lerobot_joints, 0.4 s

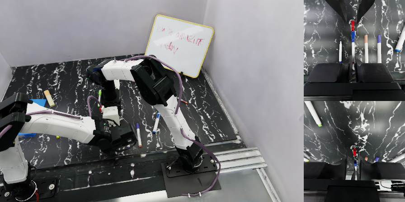R joints 44 123 98 -62 3 48, 285 -14 42, 8 -1 -100, -6 -100 1, 34. L joints -81 105 62 -36 -49 -74, 153 -16 38, 76 -1 -65, -1 -100 1, 8. Camera -304 -102 765, 66 -10 -75, -15 -99 0
{"right_j1.pos": 43.7, "right_j2.pos": 123.1, "right_j3.pos": 98.5, "right_j4.pos": -62.4, "right_j5.pos": 3.4, "right_j6.pos": 47.7, "right_grip.pos": 39, "left_j1.pos": -80.8, "left_j2.pos": 105.3, "left_j3.pos": 62.3, "left_j4.pos": -36.4, "left_j5.pos": -48.7, "left_j6.pos": -74.3, "left_grip.pos": 9}

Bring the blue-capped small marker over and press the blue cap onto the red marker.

{"right_j1.pos": 43.6, "right_j2.pos": 123.0, "right_j3.pos": 98.7, "right_j4.pos": -63.0, "right_j5.pos": 3.5, "right_j6.pos": 47.2, "right_grip.pos": 39, "left_j1.pos": -81.2, "left_j2.pos": 108.7, "left_j3.pos": 61.9, "left_j4.pos": -34.8, "left_j5.pos": -48.8, "left_j6.pos": -75.8, "left_grip.pos": 0}
